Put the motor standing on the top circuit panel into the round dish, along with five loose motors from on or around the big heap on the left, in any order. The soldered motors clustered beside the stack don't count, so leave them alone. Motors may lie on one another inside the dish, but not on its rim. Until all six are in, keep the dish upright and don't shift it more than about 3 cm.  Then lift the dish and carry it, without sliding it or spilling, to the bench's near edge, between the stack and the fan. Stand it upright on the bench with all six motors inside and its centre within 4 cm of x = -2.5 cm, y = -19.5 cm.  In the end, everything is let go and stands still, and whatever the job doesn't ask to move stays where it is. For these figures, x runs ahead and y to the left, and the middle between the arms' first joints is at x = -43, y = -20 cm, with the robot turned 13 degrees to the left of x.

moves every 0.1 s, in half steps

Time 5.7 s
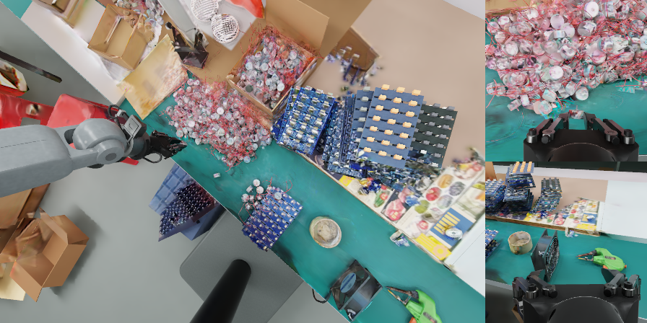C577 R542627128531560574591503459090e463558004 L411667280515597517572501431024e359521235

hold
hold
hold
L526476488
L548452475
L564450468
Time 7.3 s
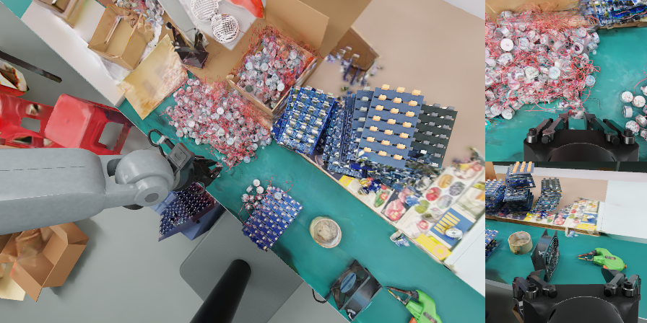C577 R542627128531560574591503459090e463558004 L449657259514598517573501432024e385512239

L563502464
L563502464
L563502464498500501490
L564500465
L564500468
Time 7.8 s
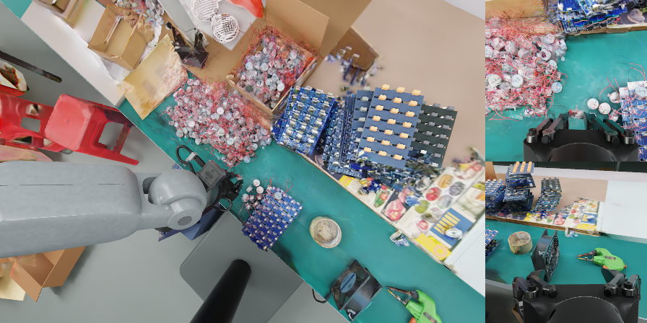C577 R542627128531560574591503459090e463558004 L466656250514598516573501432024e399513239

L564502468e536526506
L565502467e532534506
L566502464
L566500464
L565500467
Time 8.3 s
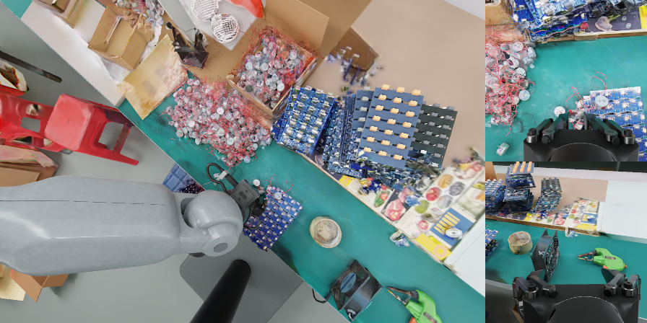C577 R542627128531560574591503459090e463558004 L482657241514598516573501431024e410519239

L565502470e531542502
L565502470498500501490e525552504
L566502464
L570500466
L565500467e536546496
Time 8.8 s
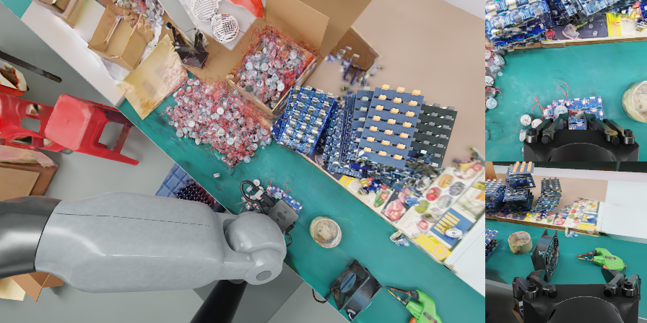C577 R542627128531560574591503459090e463558004 L498656232513598515573501431024e420527238

L562502469e529556496
L566502464
L568500465
L566500469e541548485
L562502469e535560484
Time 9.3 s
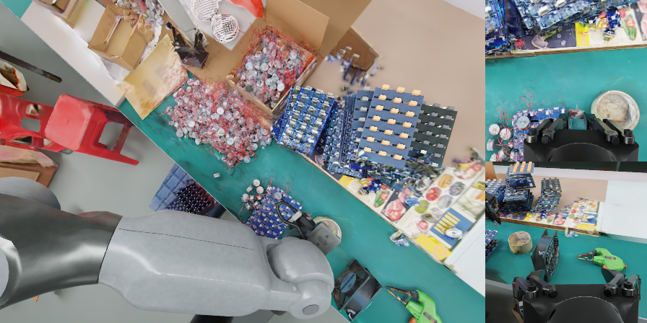C577 R542627128531560574591503459090e463558004 L514656223513598515573501431024e431538235

L564506465497496500490
L567510466
L563518471e545558470
L545540477e530576473
L532558479
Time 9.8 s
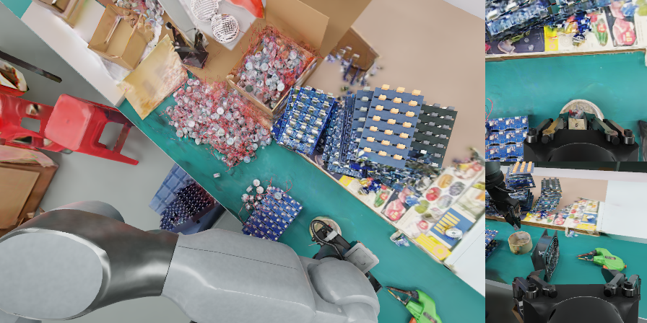C577 R542627128531560574591503459090e463558004 L529662215513598515573500432024e440551229

L514554492
L506542501
L499538506e498538491
L498538501e500538490
L498534497
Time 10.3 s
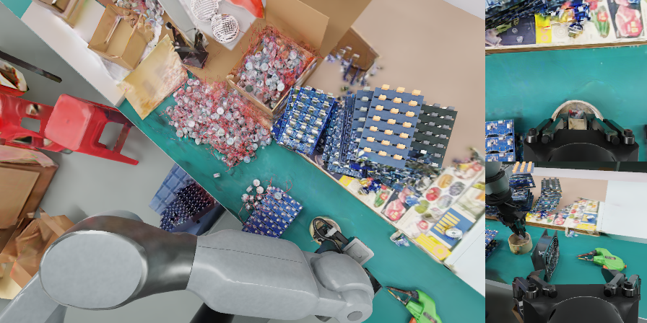C577 R542627128531560574591503459090e463558004 L530671215513598515573500432024e442559226

L500528500
L498522501
L496516501
L498508501501500502514
L500506500501500502508
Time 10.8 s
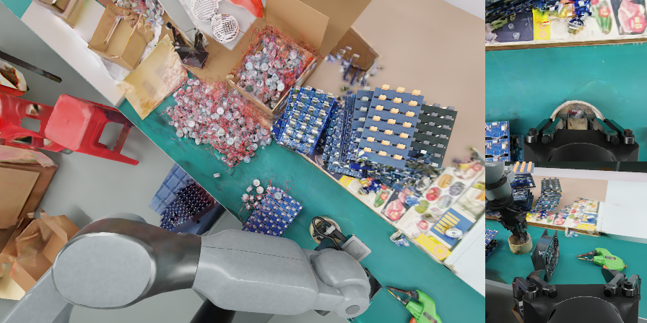C577 R542627128531560574591503459090e463558004 L530675215513598515574500432028e443561224

L498504501500500500505
L496504501
L496504501
hold
L498476501
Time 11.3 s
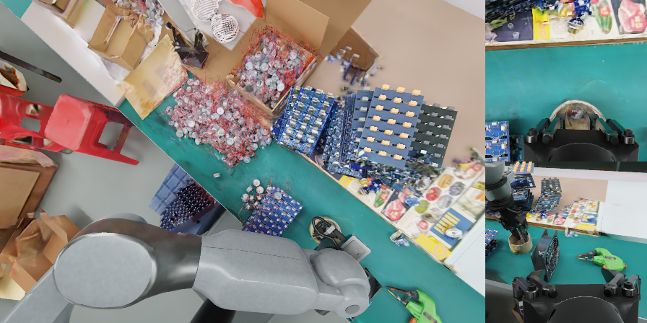C577 R542627128531560574591503459090e463558004 L530676215513598515574500432031e443561224

L500450500
L504430502
L504430499
L503458500
L504484499
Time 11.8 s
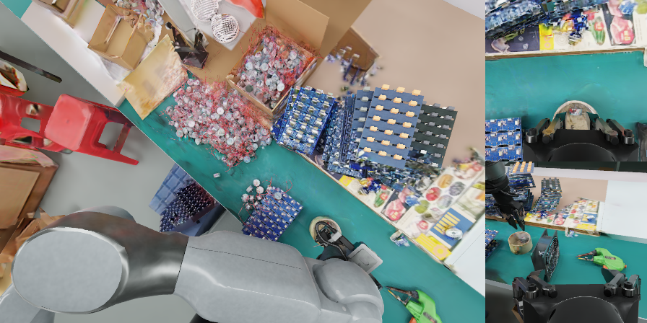C577 R542627128531560574591503459090e463558004 L530663215513598515573500432031e441554228

hold
hold
L483484520498494501506
L466468538498490501506
L462464553502488499500
L461470548502488499500e449498528
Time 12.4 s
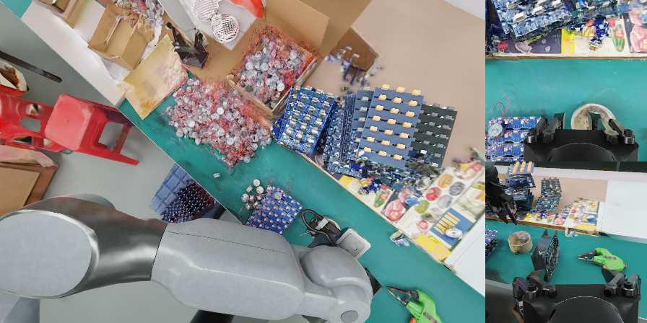C577 R542627128531560574591503459090e463558004 L523658223511598516578501437037e434552232

L455484548500488500500e447506526
L457492549499486498500
L454498549500486500500
L455496550500488500500
L456496552500488500500
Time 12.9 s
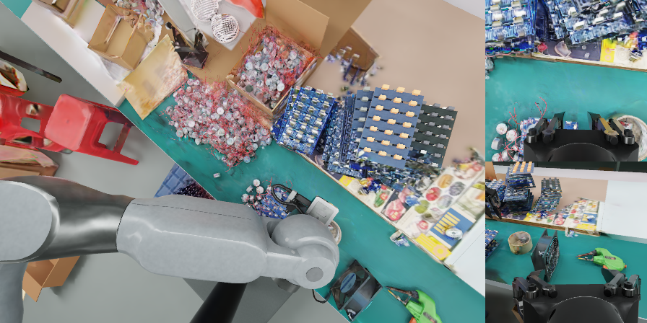C577 R542627128531560574591503459090e463558004 L511657235509598517585501447037e421552238

L455496553499488498500
L455496553499488498500
L453496554500486500500
L456496552500486500500
L455498553500488500500
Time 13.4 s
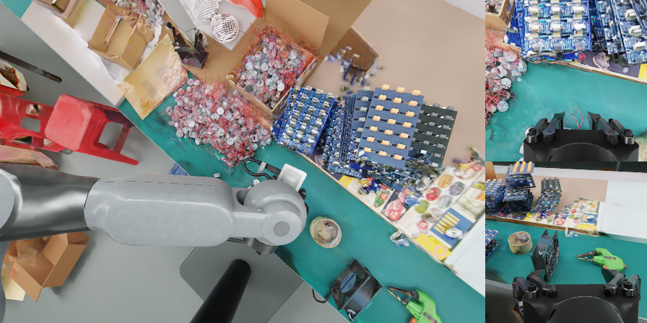C577 R542627128531560574591503459090e463558004 L500656248508598517590501456037e411550241

L455498553500488500500
L455496553500486500500
L456496555500486500500
L455496558502486499500
L454498556502486499500
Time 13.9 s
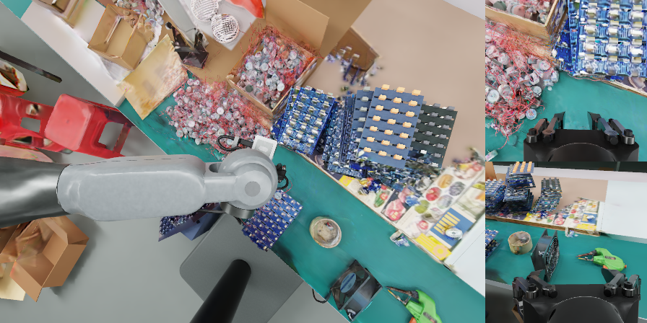C577 R542627128531560574591503459090e463558004 L487656262505598518595501468037e400549243

L453498557500488500500
L453496557500488500500
L454496559502486499500
L454500556499486498500
L453502557500486500500
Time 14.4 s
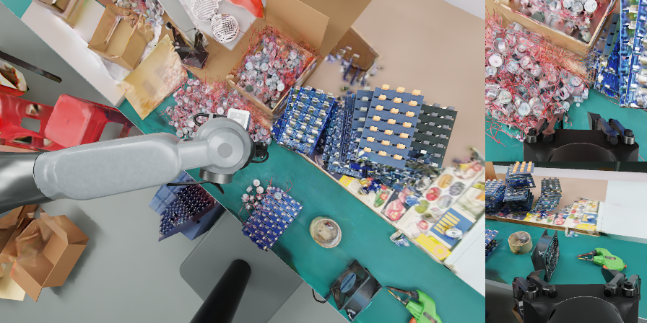C577 R542627128531560574591503459090e463558004 L475656276503598519598501479037e392548243

L472500536502490499500
L477506529500492500500
L475510531500492500500
L469512535500492500500
L480508520
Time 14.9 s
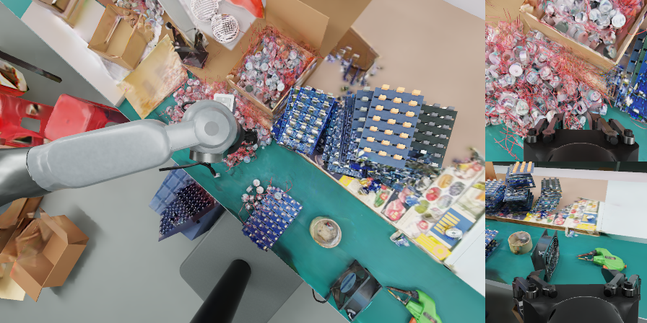C577 R542627128531560574591503459090e463558004 L469658283502598519599501486037e389549243

L485508516
L487510517
L483512517
L486510515
L488508511
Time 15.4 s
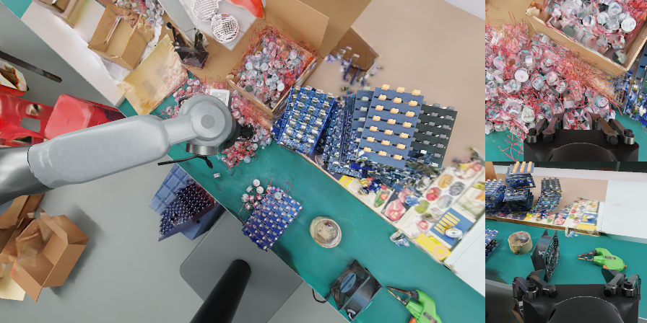C577 R542627128531560574591503459090e463558004 L466660286502598519599500486037e388549243

L490506510
L490506510
L491506512
L490506510
L493504508
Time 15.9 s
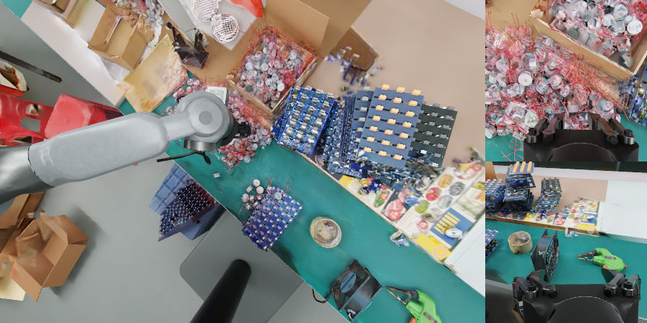C577 R542627128531560574591503459090e463558004 L464661288502598519599501486037e388550243

L495502504
hold
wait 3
L498522504
L499542508
L498546507
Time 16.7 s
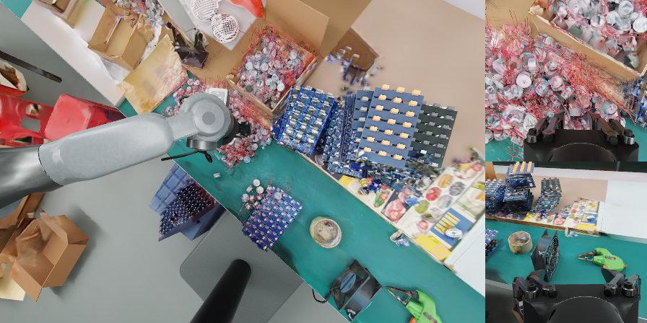C577 R542627128531560574591503459090e463558004 L464666290502598519599500486037e389552242

L500538507
L500526507
L501520504
L502508503500498500475e511494502
L503502500500500500475e508490501
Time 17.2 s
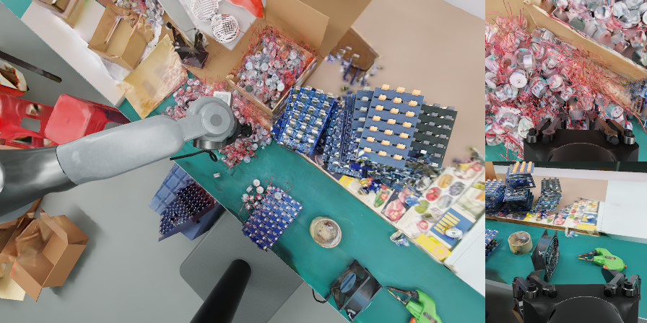C577 R542627128531560574591503459090e463558004 L464672290502598519599501486027e392554242

L502496503502500499483
L502496503502500499489
L501498502500500500489
L501498502500500500489
L502482499
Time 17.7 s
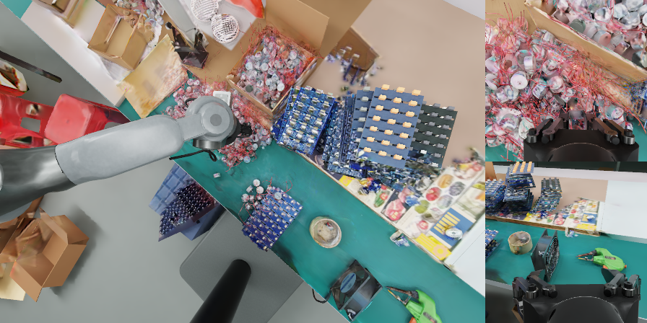C577 R542627128531560574591503459090e463558004 L464672291502598519599501486024e392553242

L502468493
L502446496
L502430496
L504452499
L506484498
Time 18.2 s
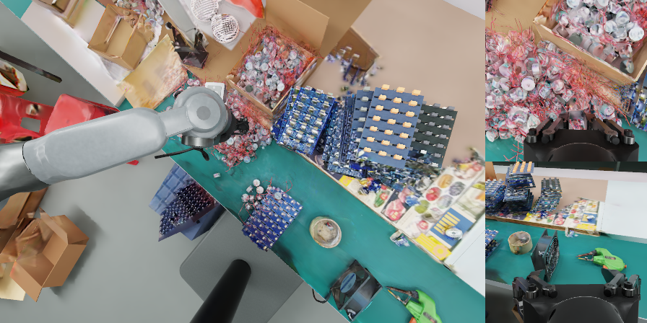C577 R542627128531560574591503459090e463558004 L464660290502598520599500487024e388548243

L499502496
L499502496
L499502496
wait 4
L516492478500504500490
L531482458500506500490
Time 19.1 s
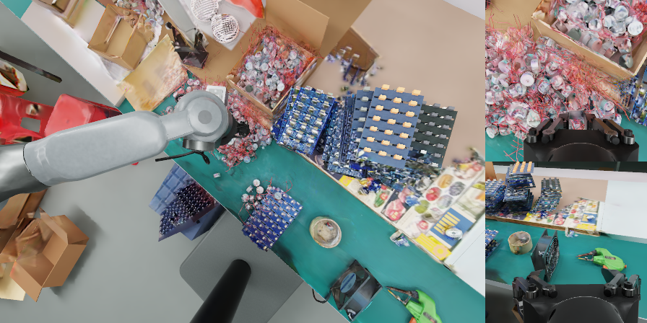C577 R542627128531560574591503459090e463558004 L465660287502598519599501485024e389548243

L546480444500510500490
L550484443500514497490
L547492443500514497490
L545494447500512500490
L549494445500512500490
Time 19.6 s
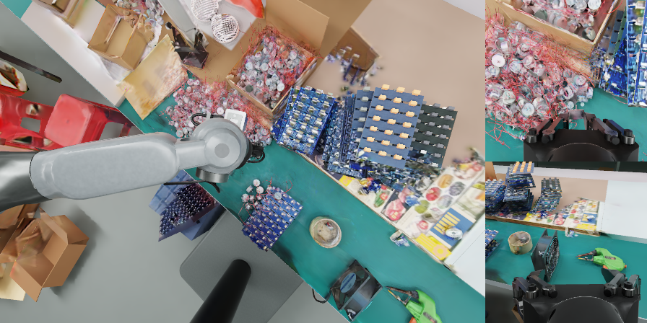C577 R542627128531560574591503459090e463558004 L476658273504598518597501475024e393547243

L549496445502512499490
L544496445502514499490
L545498442500514500490
L543498444500512500490
L545498442500512500490e528514497
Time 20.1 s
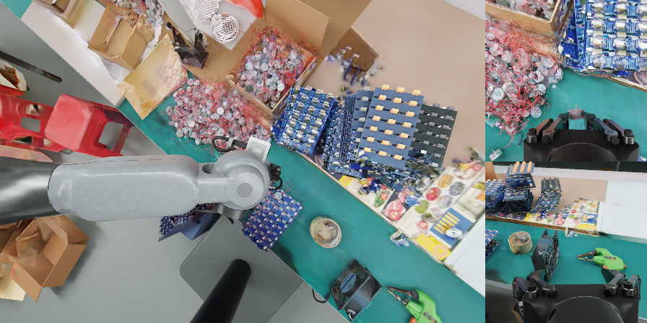C577 R542627128531560574591503459090e463558004 L487657259506598518594501465024e400547243

L543498444500512500490e529514496
L545500442499512498490
L544498445500512497490
L543500444502512499490
L545500442500514500490
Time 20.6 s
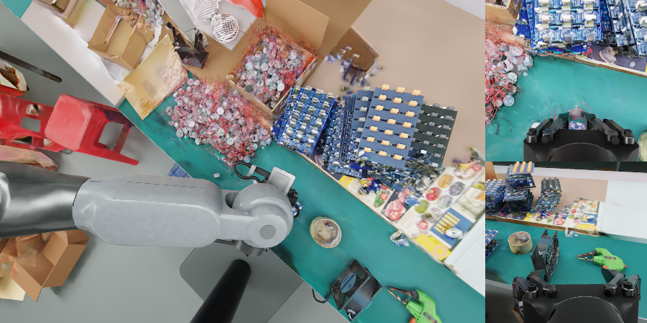C577 R542627128531560574591503459090e463558004 L497657245508598517589501455024e408550241

L545498442500514500490
L543498446500512500490
L544498445500512500490
L544500445502512499490
L543500446502512499490
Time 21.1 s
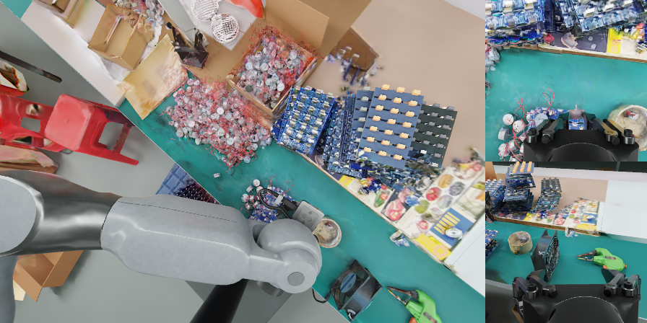C577 R542627128531560574591503459090e463558004 L508657230510598516584501445024e419551239

L541500445500512500490
L543498446500512500490
L544500448500510500490
L543502446500510500490
L541510448500512500490
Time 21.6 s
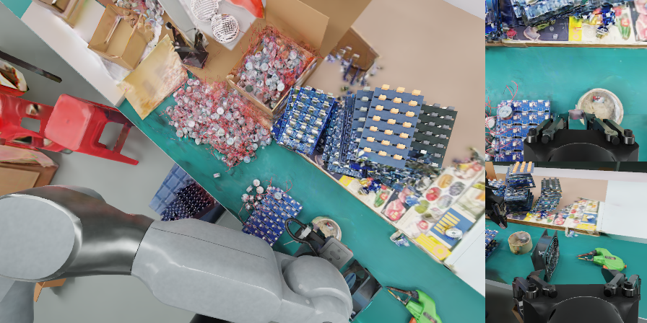C577 R542627128531560574591503459090e463558004 L518658216511598515578501437024e430553234

L541518450500512500490
L532538462500510500490
L523554473502506499490
L508554491
L503546498
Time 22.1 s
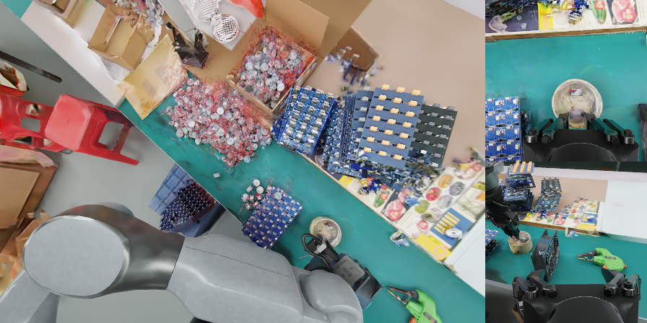C577 R542627128531560574591503459090e463558004 L524668208513598515573501432024e438559228

L501536504
L501532502
L503522500
L502516503
L502508503500500500514
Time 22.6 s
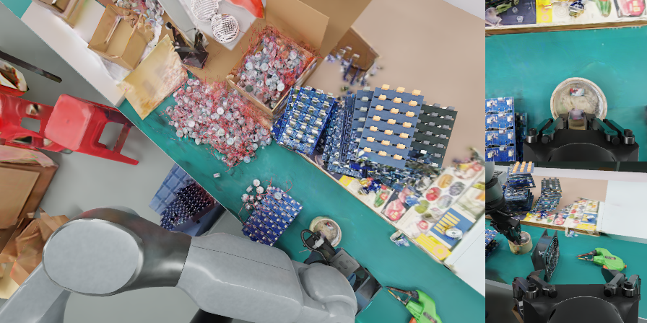C577 R542627128531560574591503459090e463558004 L524673208512598515574501432024e439562227

L501504502500500500508
L503500500500502500505
hold
hold
hold
L503478500
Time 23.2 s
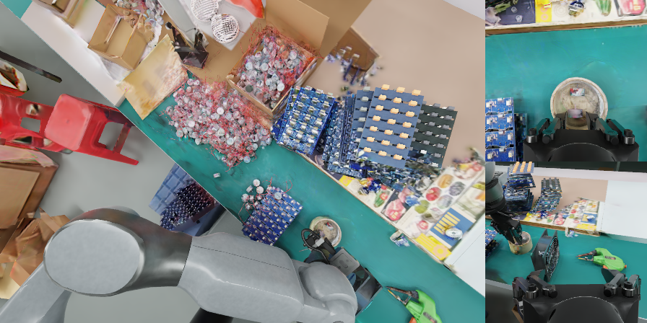C577 R542627128531560574591503459090e463558004 L524673209512598514573501432031e439561227

L503456500
L503444500
L501444502
L500466500
L503486500
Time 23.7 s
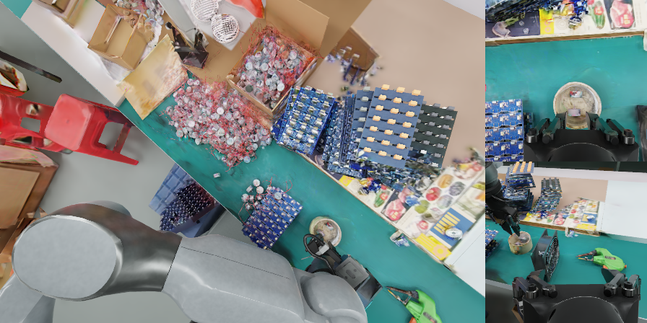C577 R542627128531560574591503459090e463558004 L525663209513598515573501432031e438556229

hold
hold
L484484522500496500506
L471470541500492500506
L467468559500490500500
L466474555499492498500
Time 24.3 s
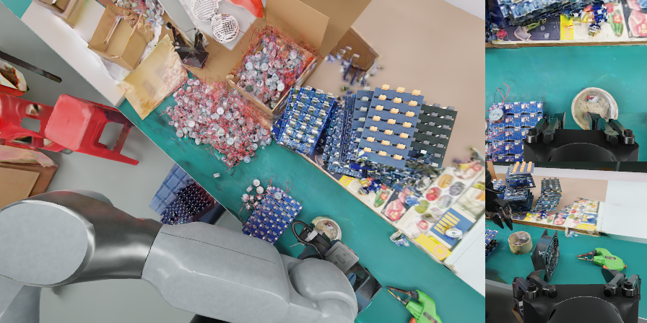C577 R542627128531560574591503459090e463558004 L519659217511598515577501436037e431553233

L463486557500492500500
L463492557500492500500
L463498557499492498500
L461500561500492500500
L461502561500492500500
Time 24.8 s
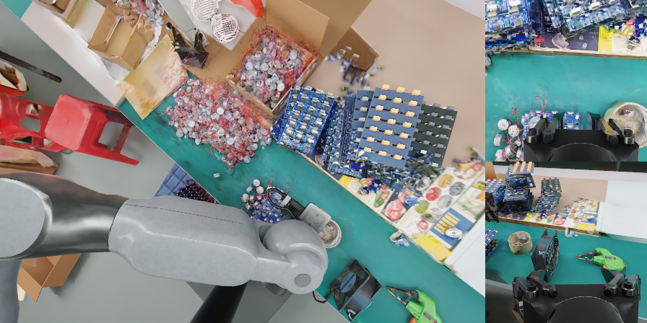C577 R542627128531560574591503459090e463558004 L509658232510598515581501442037e419551239

L464500559502492499500
L459502562502490499500
L461502558500492500500
L461502561500492500500
L462500563500490500500
